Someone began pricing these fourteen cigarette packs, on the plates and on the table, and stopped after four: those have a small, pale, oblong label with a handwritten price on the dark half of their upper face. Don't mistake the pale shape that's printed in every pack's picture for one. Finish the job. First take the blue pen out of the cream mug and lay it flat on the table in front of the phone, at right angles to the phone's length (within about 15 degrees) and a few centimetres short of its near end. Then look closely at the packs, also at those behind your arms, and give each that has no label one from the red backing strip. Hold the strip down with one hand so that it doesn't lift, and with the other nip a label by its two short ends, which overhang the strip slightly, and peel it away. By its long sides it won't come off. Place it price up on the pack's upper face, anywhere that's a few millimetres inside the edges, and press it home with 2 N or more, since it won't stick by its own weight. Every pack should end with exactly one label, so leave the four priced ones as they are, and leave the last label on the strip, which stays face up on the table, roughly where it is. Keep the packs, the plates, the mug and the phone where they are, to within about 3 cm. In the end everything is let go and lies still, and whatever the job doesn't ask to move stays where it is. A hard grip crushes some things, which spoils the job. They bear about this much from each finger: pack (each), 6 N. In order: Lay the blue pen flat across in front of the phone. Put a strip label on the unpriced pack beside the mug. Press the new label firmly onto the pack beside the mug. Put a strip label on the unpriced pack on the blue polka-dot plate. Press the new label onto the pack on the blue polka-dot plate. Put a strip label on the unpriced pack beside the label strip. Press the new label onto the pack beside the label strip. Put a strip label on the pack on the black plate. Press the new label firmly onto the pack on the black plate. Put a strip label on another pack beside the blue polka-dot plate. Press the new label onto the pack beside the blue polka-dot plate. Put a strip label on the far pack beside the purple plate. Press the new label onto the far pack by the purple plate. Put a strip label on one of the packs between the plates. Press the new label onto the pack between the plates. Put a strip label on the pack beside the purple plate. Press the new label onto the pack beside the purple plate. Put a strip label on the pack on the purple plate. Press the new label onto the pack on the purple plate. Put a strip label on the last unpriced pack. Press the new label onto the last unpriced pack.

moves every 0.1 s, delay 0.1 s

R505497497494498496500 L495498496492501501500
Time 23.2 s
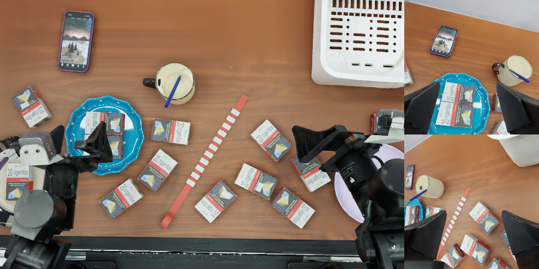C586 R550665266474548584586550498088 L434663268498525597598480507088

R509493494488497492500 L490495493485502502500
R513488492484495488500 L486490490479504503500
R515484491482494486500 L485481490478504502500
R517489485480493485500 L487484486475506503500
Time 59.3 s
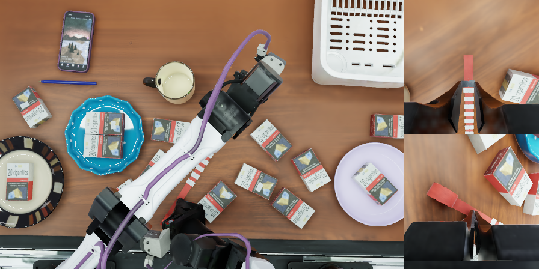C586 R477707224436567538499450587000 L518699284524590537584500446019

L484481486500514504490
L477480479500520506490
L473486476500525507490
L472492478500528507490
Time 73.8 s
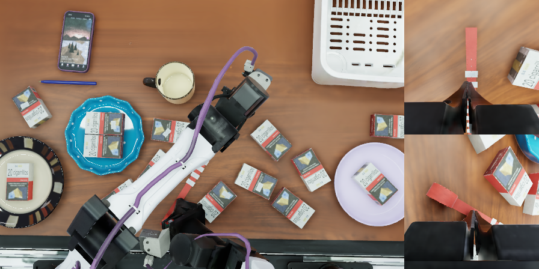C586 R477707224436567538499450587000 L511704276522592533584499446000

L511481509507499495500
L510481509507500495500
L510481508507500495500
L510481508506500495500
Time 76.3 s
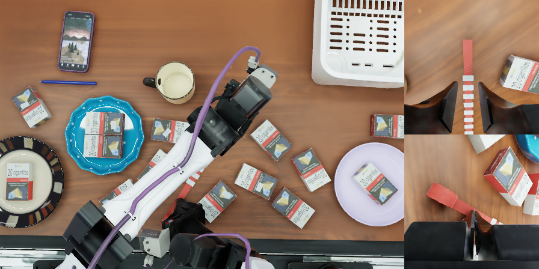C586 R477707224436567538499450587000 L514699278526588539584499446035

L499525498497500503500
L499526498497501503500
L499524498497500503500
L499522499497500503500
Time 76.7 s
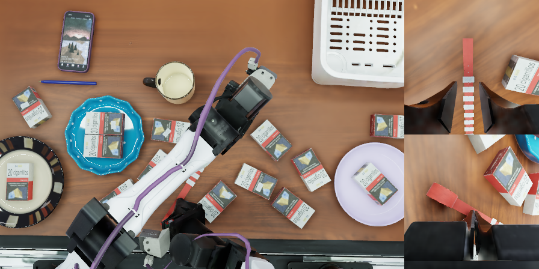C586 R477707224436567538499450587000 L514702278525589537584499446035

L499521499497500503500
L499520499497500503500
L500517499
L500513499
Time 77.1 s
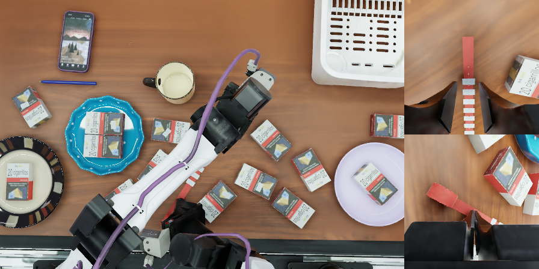C586 R477707224436567538499450587000 L513705277524590536584500446035

L500511500
L500510500
L500510500
L500511500
L500510500
L501507500
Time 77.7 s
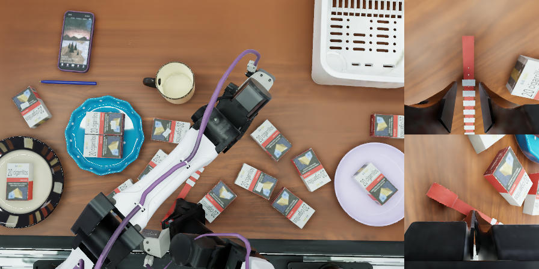C586 R477707224436567538499450587000 L513708277522591535584500446035

L502502501
L501502501
L501502501
hold
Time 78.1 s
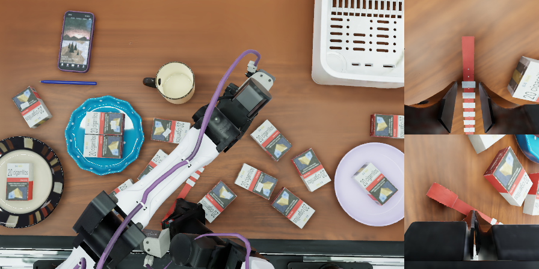C586 R477707224436567538499450587000 L513708277523591535584500446035

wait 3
L499502499
hold
hold
L499502499500500500476
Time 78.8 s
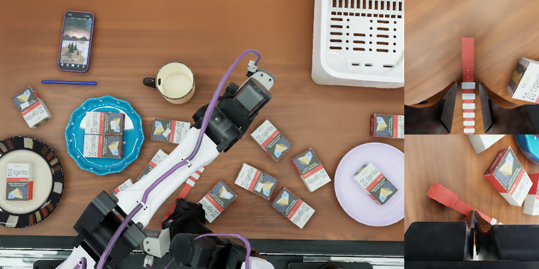C586 R477707224436567538499450587000 L513708277523591535584500446035

L500501499500500500476
L499501499500500500481
L498501499499500501492
L499499500500500500492
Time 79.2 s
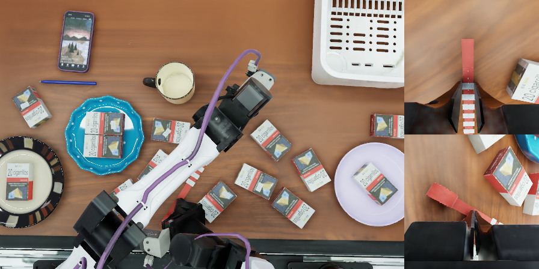C586 R477707224436567538499450587000 L514708278523591535584500446019

L500496500500500500492
L501493501
L502490503501501499490
L503487505
L505484506502501498490
L507480507503501497490
L508475508504501496490
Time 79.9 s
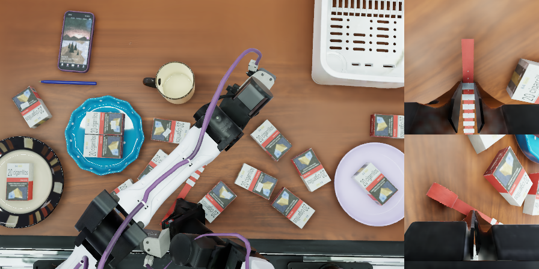C586 R477707224436567538499450587000 L514708278522591535584500446019

L508470508504501496490
L508464508504501496490
L508467508504501496490
L508472508504501496490
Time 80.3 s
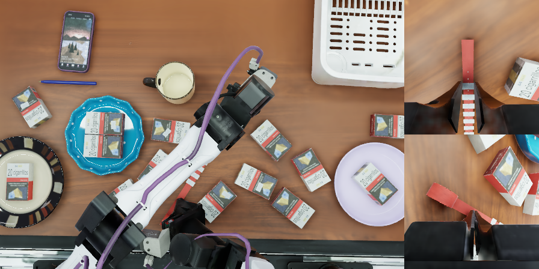C586 R477707224436567538499450587000 L514704278523591535584500446019

L507478507504501496490
L504483504502501497490
L504484503502501498490
L503484503502501498490
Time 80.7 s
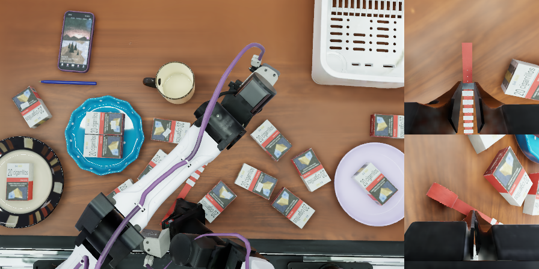C586 R477707224436567538499450587000 L515702279524590536584499446019

L503485503502501498490
L502489502
L501491501
L501492501
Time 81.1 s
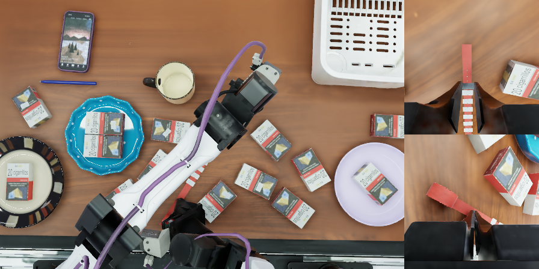C586 R477707224436567538499450587000 L515701279524590537584499446019

L502492501
L501494501
L500495501
L501495501
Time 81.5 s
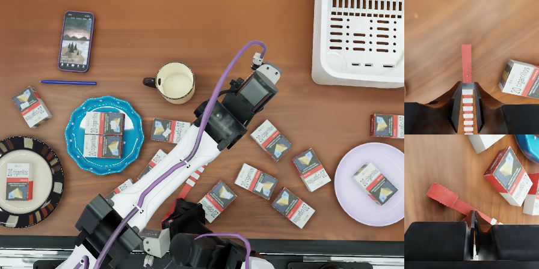C586 R477707224436567538499450587000 L516700280525590537584499445019

L501495501
L500495501
L500496501
L500496500
L500496500
L500496500
L500497500
L500497500
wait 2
L500503500
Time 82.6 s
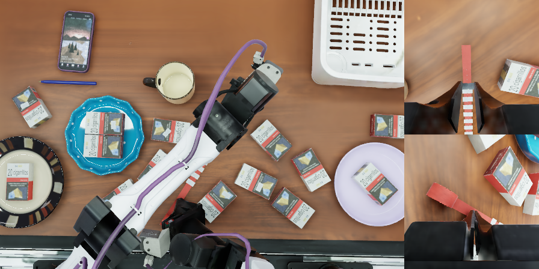C586 R477707224436567538499450587000 L516698280526589537584499445019

L499504500
L499504500
L496496498
L492489495
L481484489498499501490
L471480483497499502490
L462484480496500503490
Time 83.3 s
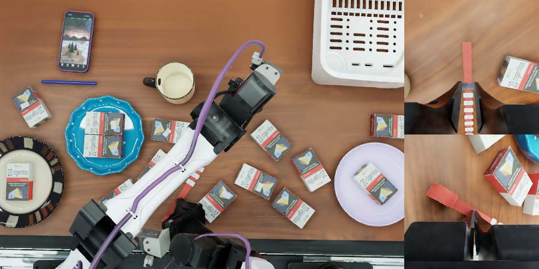C586 R477707224436567538499450587000 L514695278526589537584499445019

L458490480495500504490
L457499479495500505490
L458505479494500505490
L458509479494501505490
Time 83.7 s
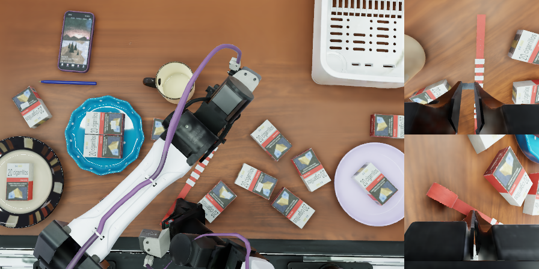C586 R477707224436567538499450587000 L501689272523591535584499446019

L460507481495501504490
L459506484496501503490
L459505485496501503490
L459505486496501503490
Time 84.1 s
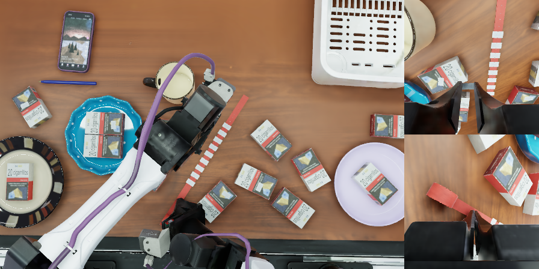C586 R477707224436567538499450587000 L486690265519594530585500447019

L459506487495502503490
L458508487494502504490
L458508487494502505490
L456509486493502505490
